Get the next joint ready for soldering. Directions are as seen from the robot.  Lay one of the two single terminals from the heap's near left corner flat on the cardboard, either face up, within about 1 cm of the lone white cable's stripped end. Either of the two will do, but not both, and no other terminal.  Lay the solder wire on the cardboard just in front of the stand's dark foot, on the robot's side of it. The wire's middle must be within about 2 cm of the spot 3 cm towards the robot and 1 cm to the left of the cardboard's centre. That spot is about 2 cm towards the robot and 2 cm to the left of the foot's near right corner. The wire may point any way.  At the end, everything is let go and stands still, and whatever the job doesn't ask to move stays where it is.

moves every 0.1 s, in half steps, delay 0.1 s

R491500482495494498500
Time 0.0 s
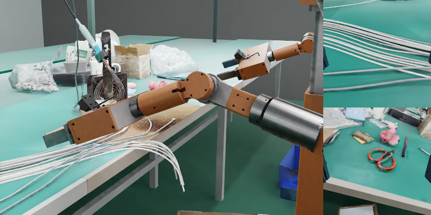C514 R554559625414532540531469590088e694542581 L453562453416539538542502591088e583554392

R486504465491488495500
R470506437486478493500
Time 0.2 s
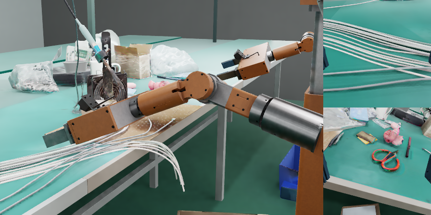C514 R552558622413534537528471592088e694542584 L453562453416539538542502591088e583554392

R458510416481470492500
R452510408478468491500
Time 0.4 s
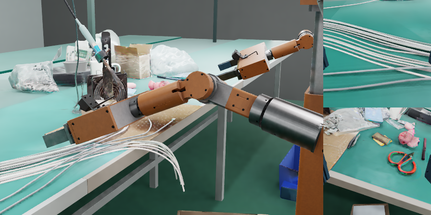C514 R549559613411538526518477596088e692542590 L453562453416539538542502591088e583554392

R449512407477468489500
R447512412478468491500
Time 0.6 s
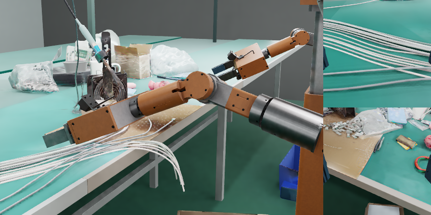C514 R544560603411543511505485599088e687543599 L453562453416539538542502591088e583554392

R448510418481468492500
R457508443486476493500
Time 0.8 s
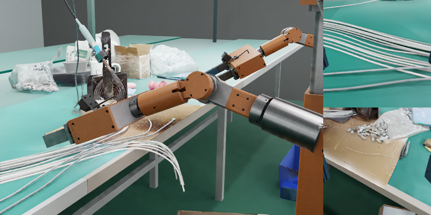C514 R538561592412546496492493599088e679545606 L453562453416539538542502591088e583554392

R465504463489484496500
R482504486494494496500
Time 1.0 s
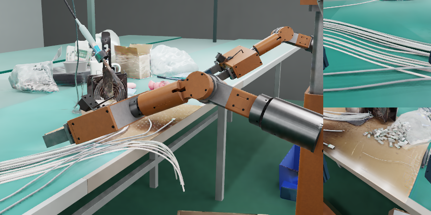C514 R534561586413547486483498599088e673546610 L453562453416539538542502591088e583554392

R494504501
R499506503
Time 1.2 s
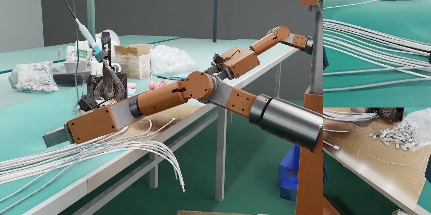C514 R533561585414548484481500598088e671546612 L453562453416539538542502591088e583554392

R501504502
R501504502
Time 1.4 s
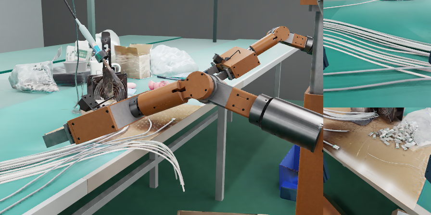C514 R533561585414548484481500598088e671546612 L453562453416539538542502591088e583554392

R499506503
R499504503
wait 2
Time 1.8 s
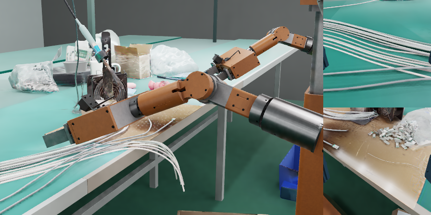C514 R533562585414548484481500598088e671546612 L453562453416539538542502591088e583554392

hold
R488502493507492492460
R476504487512484483460
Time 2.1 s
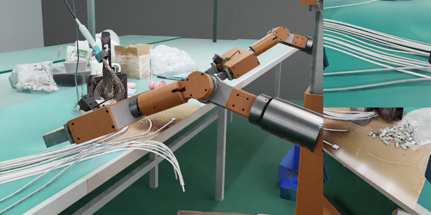C514 R533562585415550483480499598083e669547612 L453562453416539538542502591088e583554392

R449504482521472475460
R433510476529462464461
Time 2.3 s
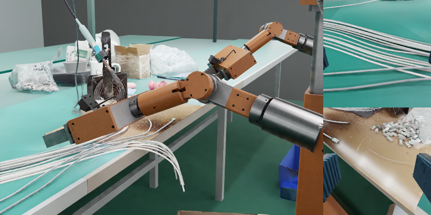C514 R530564583421559481473496596060e658547616 L453562453416539538542502591088e583554392

R420506476532458460474
R417506475534458460486
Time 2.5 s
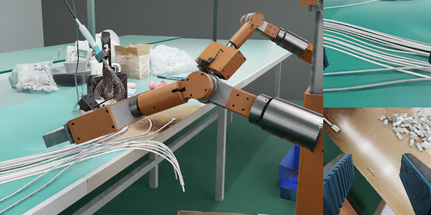C514 R524567581435573477458490590037e638547620 L453562453416539538542502591088e583554392

R417508475534458460495
R419514474533456458500
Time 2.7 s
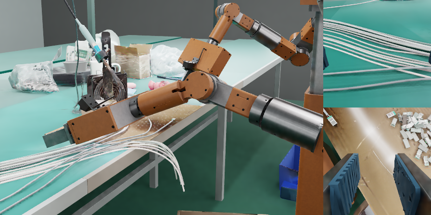C514 R516569579452585479443488581029e615542621 L453562453416539538542502591088e583554392

R422518475533456458500
R424520476533456458500
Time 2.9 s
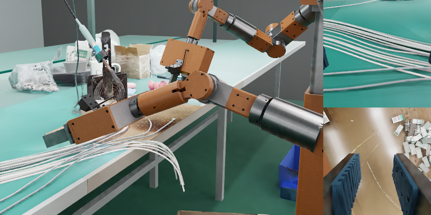C514 R508572576470594483428489569028e594534618 L453562453416539538542502591088e583554392

R435524480529462462500
R443524483527468467500
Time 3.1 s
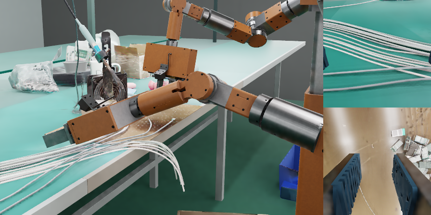C514 R501575574487599491417494556028e578525612 L453562453416539538542502591088e583554392

R461524488514484482500e439462427
R473518486503496496500e480496452
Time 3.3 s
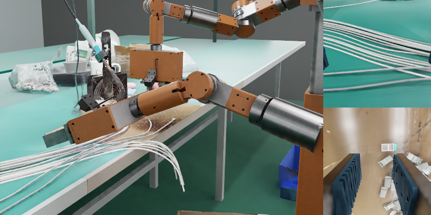C514 R496577573497600498412498547028e568518604 L453562453416539538542502591088e583554392

R491514491
R498504496
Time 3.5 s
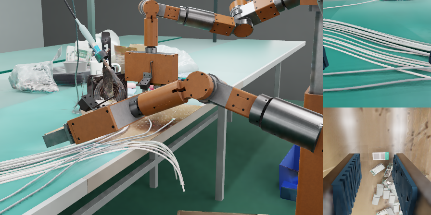C514 R494579573499600499411499546028e566518600 L453562453416539538542502591088e583554392

hold
hold
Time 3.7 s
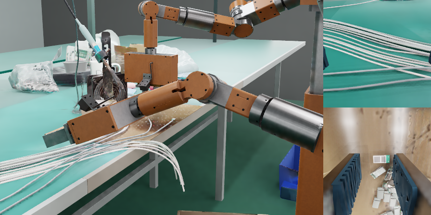C514 R494580572499600499411499546028e566518600 L453562453416539538542502591088e583554392

R497502499
R495502498
R494504496500498500500
R496504497
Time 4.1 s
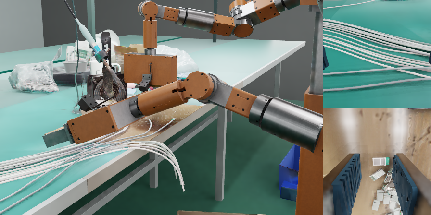C514 R493580572499600499411499546028e566518599 L453562453416539538542502591088e583554392

R496504497e500508482
R495504498500498500500e500508478
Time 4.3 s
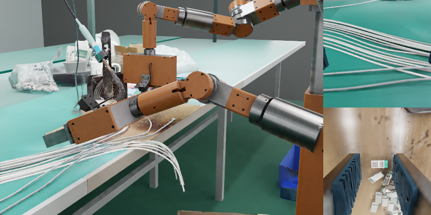C514 R492580572498600499411499545028e565518598 L453562453416539538542502591088e583554392

R496504491
R496504495
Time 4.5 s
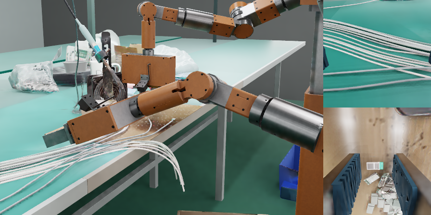C514 R492581572498600499411499545028e565518597 L453562453416539538542502591088e583554392

R499504498
R500506500
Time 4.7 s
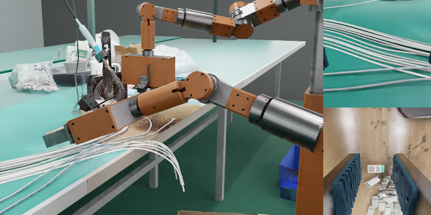C514 R492581571499600499411499545028e565518596 L453562453416539538542502591088e583554392

R500506500
R500506500e503510483
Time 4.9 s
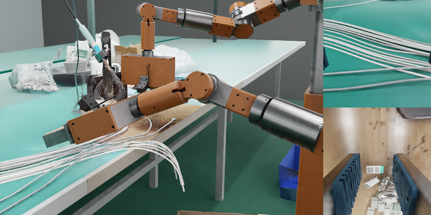C514 R491581571498600499411499545028e565519596 L453562453416539538542502591088e583554392

R500506500e504512480
R502506495
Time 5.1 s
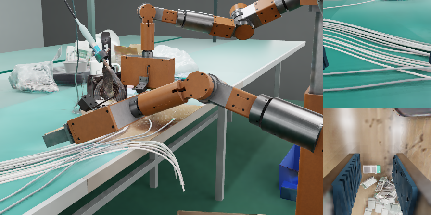C514 R491582572498600500411498545028e566519594 L453562453416539538542502591088e583554392

R502506499
R500506500
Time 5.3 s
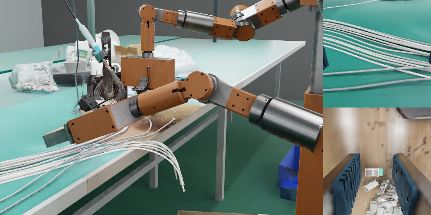C514 R491583571498600499411499545028e566520593 L453562453416539538542502591088e583554392

R500504500
R500506500
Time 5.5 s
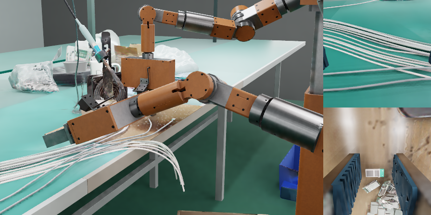C514 R491583571498600499411499545028e566520593 L453562453416539538542502591088e583554392

R500506500
R500500500
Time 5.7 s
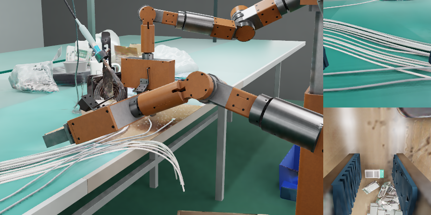C514 R491583571498600499411499545028e566520593 L453562453416539538542502591088e583554392

R500500500
R500500500
R503498501
R503496501
hold
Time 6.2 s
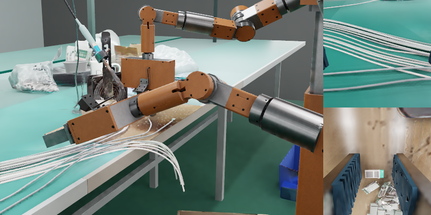C514 R491583571498600499410499545028e566520593 L453562453416539538542502591088e583554392

hold
hold
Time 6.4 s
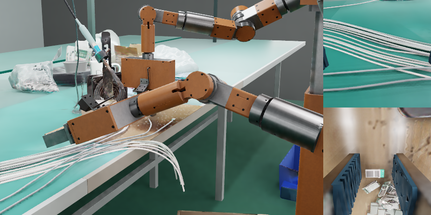C514 R491583571498600499410499544028e566520593 L453562453416539538542502591088e583554392

R500500500500500500495
R500500500500500500495
R500500500500500500490
